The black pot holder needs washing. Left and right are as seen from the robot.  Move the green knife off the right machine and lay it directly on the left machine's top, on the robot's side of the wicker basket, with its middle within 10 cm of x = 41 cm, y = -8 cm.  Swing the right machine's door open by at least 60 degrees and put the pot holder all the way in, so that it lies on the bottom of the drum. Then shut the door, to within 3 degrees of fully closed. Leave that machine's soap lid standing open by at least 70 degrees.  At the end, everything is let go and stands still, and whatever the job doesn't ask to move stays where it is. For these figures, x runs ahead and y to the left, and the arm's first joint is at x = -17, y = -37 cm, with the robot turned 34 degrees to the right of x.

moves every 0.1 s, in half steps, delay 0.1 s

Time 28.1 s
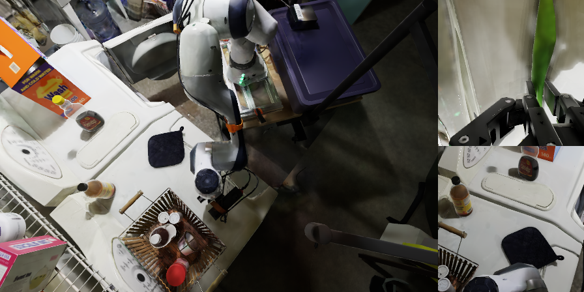C574 R491731267502600499424501435014e494606371

R487508501502504508490
R488506502502504508490
R488506502501504506490
R488506502501502506490
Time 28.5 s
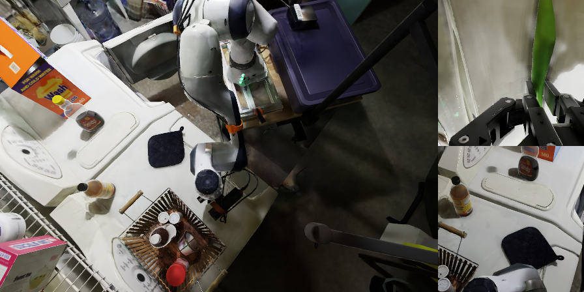C574 R490731266501600498424500435014e494607371

R489506504503502505490
R491506505
R494506506
R497506506
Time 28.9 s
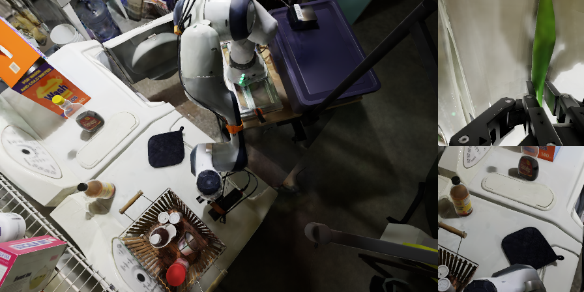C574 R489731266499600498423498436014e495607371

R498506508
R498506508
R498506508503500501528
R498506508503500501528
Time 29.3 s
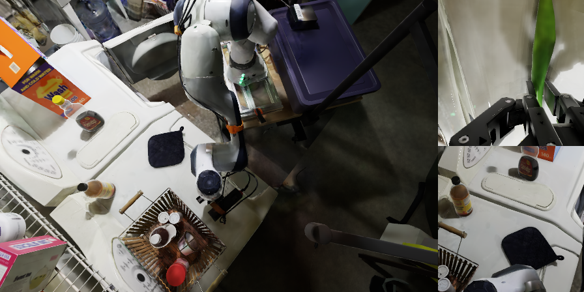C574 R489731266499600498423498436014e495607370

R498506508502500499528
R502502503502500499519
R503494501502500499511
R504490500
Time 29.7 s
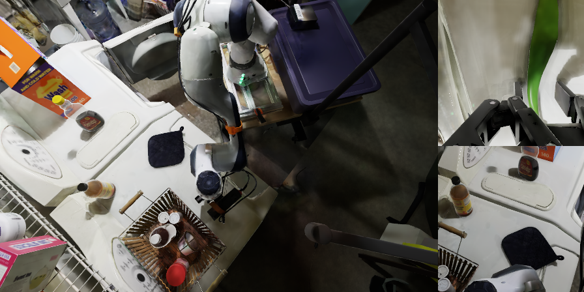C574 R489733267499600500423499436042e495608370

R504490500
R504492500
R505492502
R504494503
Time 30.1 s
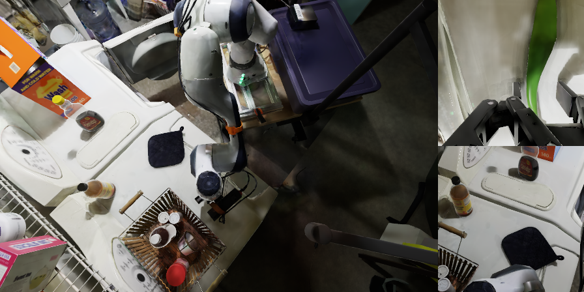C574 R489732266499600500423499436042e495608370

R502496503
R501496502
R499496503
R499482503
R500470504
